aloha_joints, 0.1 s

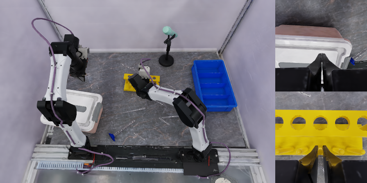R joints 46 118 82 -11 40 34, 413 -5 72, 82 -6 -57, -7 -100 0, 9. L joints 1 105 119 -91 1 5, 335 311 247, 24 -1 -97, -7 -100 0, 0. Camera -154 -13 967, 50 4 -87, 3 -100 -4
[0.015, 1.826, 2.084, -1.584, 0.011, 0.088, 0.00, 0.806, 2.063, 1.423, -0.190, 0.702, 0.599, 0.11]

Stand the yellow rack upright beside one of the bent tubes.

[0.015, 1.826, 2.084, -1.584, 0.011, 0.088, 0.00, 0.806, 2.064, 1.425, -0.197, 0.695, 0.600, 0.27]
